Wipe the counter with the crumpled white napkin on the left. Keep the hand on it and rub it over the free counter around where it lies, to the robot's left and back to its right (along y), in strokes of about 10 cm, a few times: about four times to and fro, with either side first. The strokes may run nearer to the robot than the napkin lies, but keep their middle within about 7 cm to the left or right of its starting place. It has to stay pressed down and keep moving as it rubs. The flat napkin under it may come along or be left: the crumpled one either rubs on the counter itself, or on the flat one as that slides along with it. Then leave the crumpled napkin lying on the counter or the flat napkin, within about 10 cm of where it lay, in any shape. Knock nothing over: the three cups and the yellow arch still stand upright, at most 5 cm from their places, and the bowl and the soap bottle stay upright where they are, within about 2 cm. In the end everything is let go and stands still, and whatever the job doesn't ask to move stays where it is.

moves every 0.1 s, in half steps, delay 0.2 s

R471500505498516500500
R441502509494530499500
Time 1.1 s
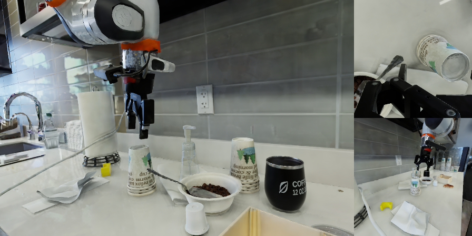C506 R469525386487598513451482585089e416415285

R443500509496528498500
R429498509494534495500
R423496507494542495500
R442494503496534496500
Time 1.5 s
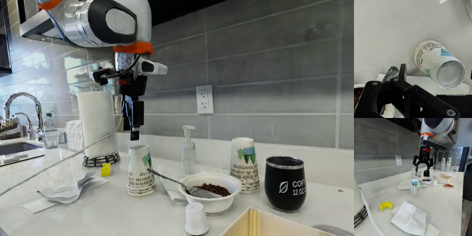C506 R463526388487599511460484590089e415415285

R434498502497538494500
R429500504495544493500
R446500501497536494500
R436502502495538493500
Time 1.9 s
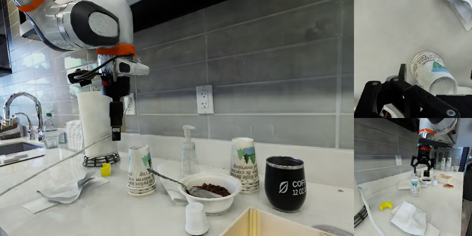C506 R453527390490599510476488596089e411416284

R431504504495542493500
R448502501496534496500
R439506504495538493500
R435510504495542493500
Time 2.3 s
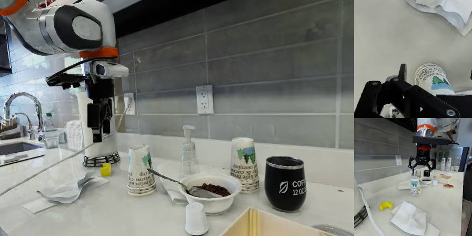C506 R442528391493599508495491599089e408416283

R449508503497534494500
R443514505495536493500
R439518506495542493500
R455514504495534493500
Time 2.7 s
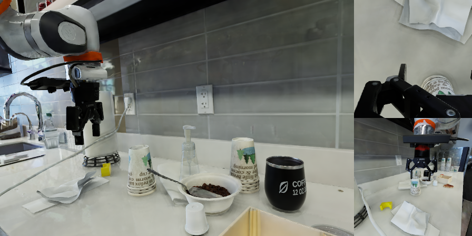C506 R432530393495600506512494599089e406416283

R451522508495534493500
R457524508494534495500
R459528510494534495500
R473522510496526496500
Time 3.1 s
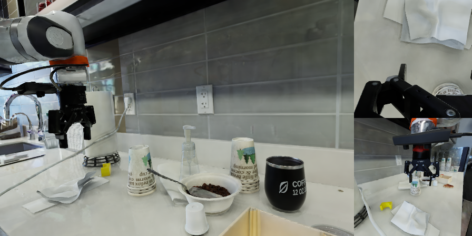C506 R424532393497600504529497596089e404416283

R479520510496522498500
R485518513498520498500
R487516513498518498500
R489514513498516498500
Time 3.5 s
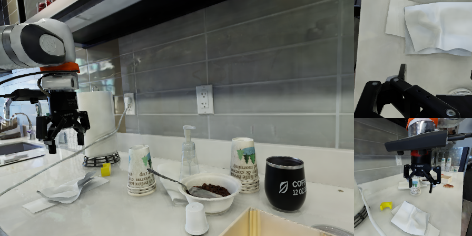C506 R418535393498600502541499591089e404416285

R489512513498514498500
R491512513498514498500
R491510515498514498500
R491510515498514498500
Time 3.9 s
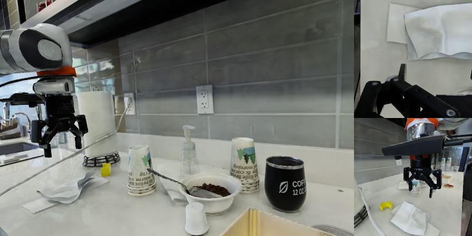C506 R415538393499600501547500588089e405416287

R495506516498510498500
R499502514500506498500
R503500514
R505498513
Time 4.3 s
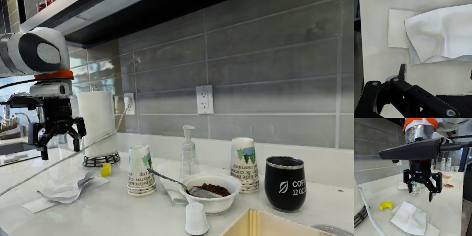C506 R413540394499600500552501586089e405416289

R505498513
R505498513
R503498510
R501498506
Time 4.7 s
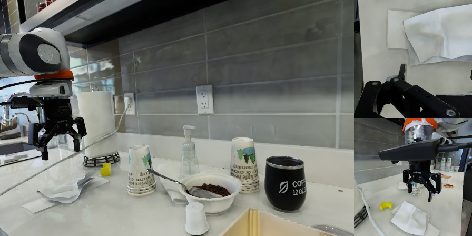C506 R413540394500600500552500585089e406416289

hold
hold
hold
hold
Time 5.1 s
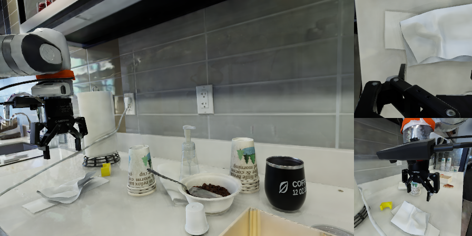C506 R413539395500600500553500585089e406417290

hold
R496516524500500500460
R492532547500500500460
R488546569500500502460
R482560581498502504460
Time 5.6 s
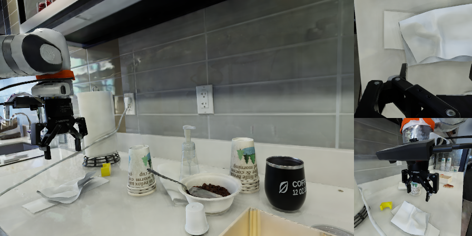C506 R414540396501600500553499585081e407417292

R480568585497502506460
R480572585497502508460
R479578574499502510460
R480578562497500508465
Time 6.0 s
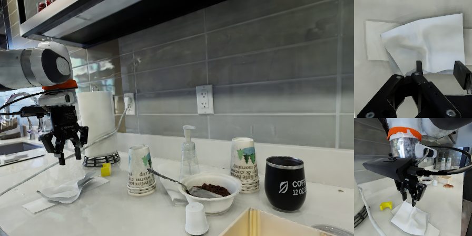C506 R413546406504600501553497585044e417419304

R484576547497500506474
R485566537498500504483
R485550527498500504492
R488542517
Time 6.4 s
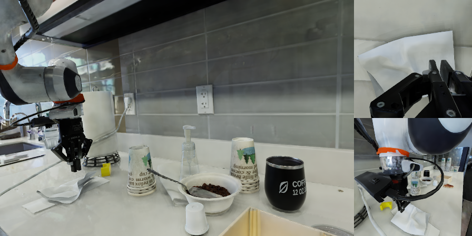C506 R411556415501600501553499585008e429424317

R493536509
R496532504
R496528500
R496526496
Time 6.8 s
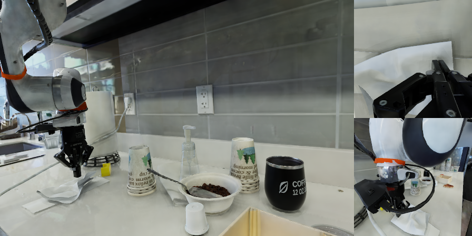C506 R410562417499600500553500585005e432428323

R497526494
R497526492
R497528490
R497526490
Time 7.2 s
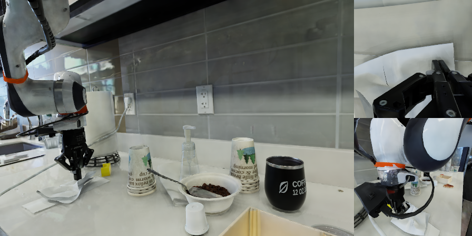C506 R410564418499600500553500584005e433429324

R497526488
R497524488
R497524488
R497524488
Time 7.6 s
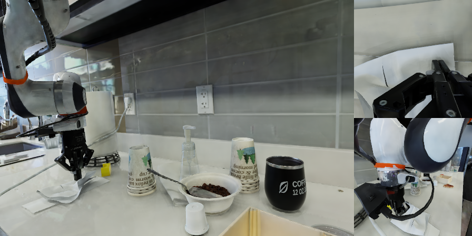C506 R410565418500600500554500584005e433429325

R495524487
R495522487
R495518487
R497516488
R497514488
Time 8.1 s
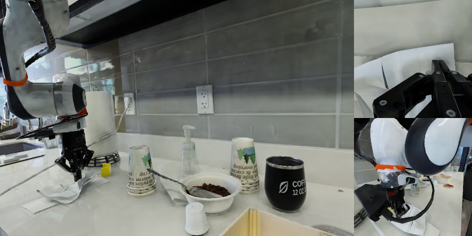C506 R410566418500600501553499585005e433429325

R497514488
R497514488
R497514488
R497514488
R497514488
R497514488
R497514488
R497514488
R470520499
R443524511
R430526518
R416526534
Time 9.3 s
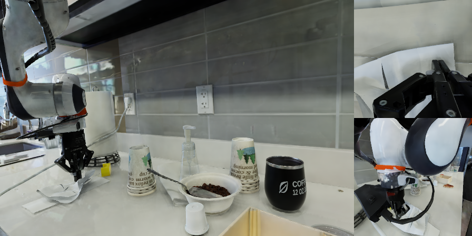C506 R410566418501600501553499585005e432430326

R417524549
R436524544494500501496
R481520508494500501514
R521520472494500501500
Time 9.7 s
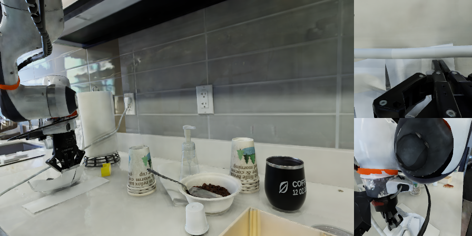C506 R399566423500600503553497585004e430432330

R550520438492500501500
R555520431492500501492
R568520412492500501486
R578520397490498501489
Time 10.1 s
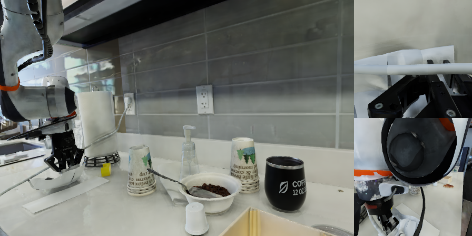C506 R399566425500600504553497584017e430433331

R585520383490498499500
R574520390490498499500
R573520384490498499500
R572520378488496501500
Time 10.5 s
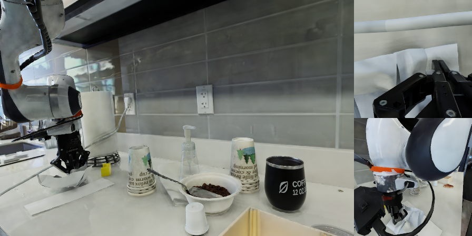C506 R407566419500600505554496584004e430429326

R576520372488496501496
R565520381488496501514
R525520424488498501500
R485520464488498501500
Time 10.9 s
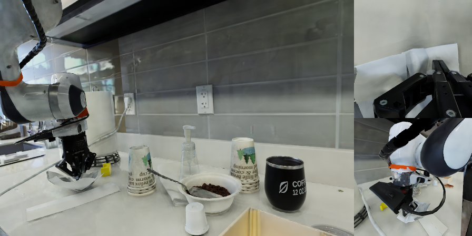C506 R416566410500600505554496584004e430425319

R452520500490498501492
R445520507490498501486
R433520528490498503490
R429520546490500503500
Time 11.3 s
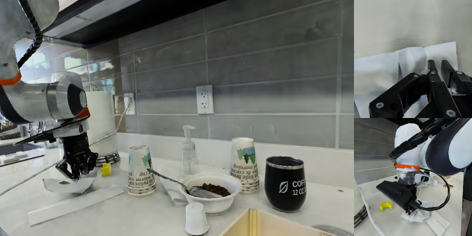C506 R417566408501600504553496584011e429424318

R426520559490500503500
R439520551492500503500
R439520555492500501500
R439520557492500501496
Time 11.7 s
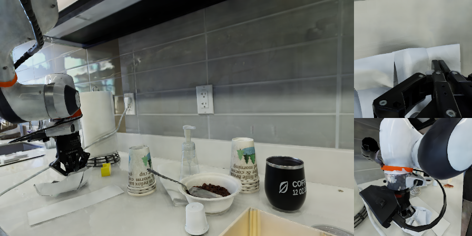C506 R408566414501600504553496585005e429427323

R432520564492500501514
R439520555492500501500
R479520514492500501500
R519520472492500501492
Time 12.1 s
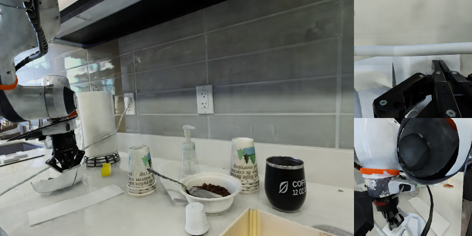C506 R400566423500600504553497585009e428431329

R548520438492502501486
R552520433492500501489
R570520416492500501500
R580520399490498501500
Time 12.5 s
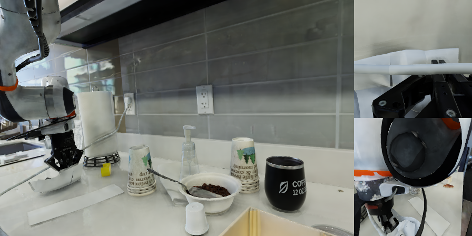C506 R398566425500600504553497585006e428432330

R585520383490498501500
R573520388488498499500
R571520382488498499496
R569520380488498501514
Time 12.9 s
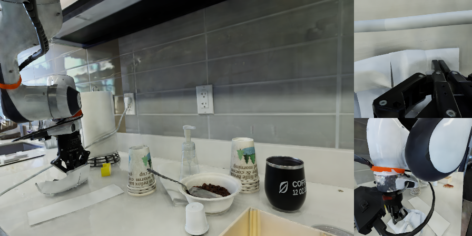C506 R408566419500600505554496584005e429429325

R572520374490496501500
R563520383490496501500
R523520424488498501492
R481520464488498501486
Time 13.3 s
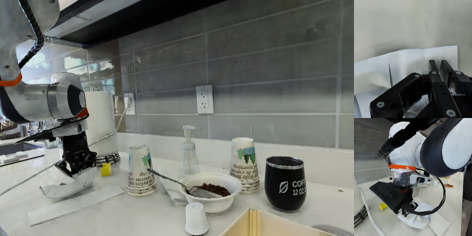C506 R417566410501600505554496584016e428425319

R452520502490498503489
R449520511490498503500
R437520532490498503500
R431520546490500503500
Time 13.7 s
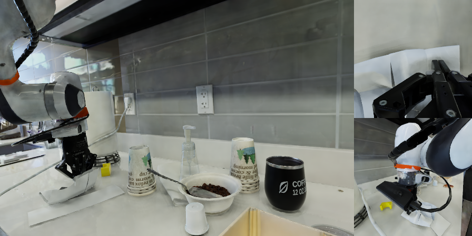C506 R417566407501600504553496585005e427424318

R424520559490500503500
R437520550492500501496
R437520554492500501514
R436520558492500501500
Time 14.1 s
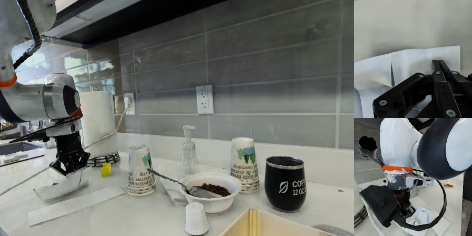C506 R408566414501600504553497585004e427427323

R430520564492500501500
R439520555492500501492
R479520512492502501486
R519520472492502501489
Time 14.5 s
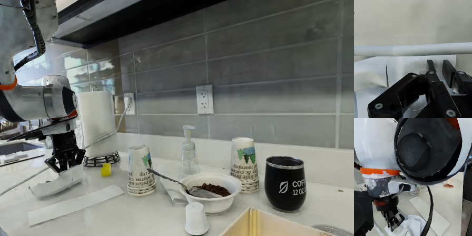C506 R400566423501600504553497585017e426431329

R552520441492502501500
R556518435492500501500
R572520412492500499500
R580520397490498499500
